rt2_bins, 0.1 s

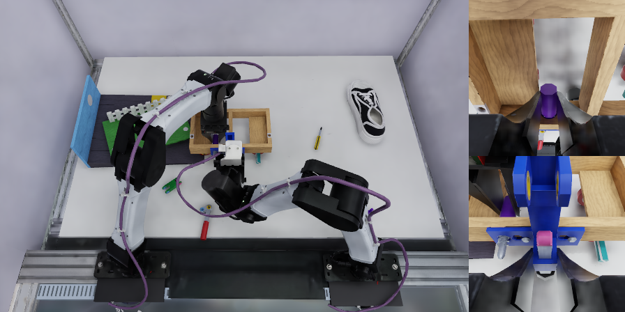R 297 45 73, 98 2 -21, 2 -100 0, 24. L 366 92 82, 21 1 -98, 1 -100 -1, 18. Camera -181 12 955, 48 2 -88, 1 -100 -2

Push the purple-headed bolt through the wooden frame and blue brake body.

0 127 128 127 126 128 128 131 129 128 127 127 128 129 247
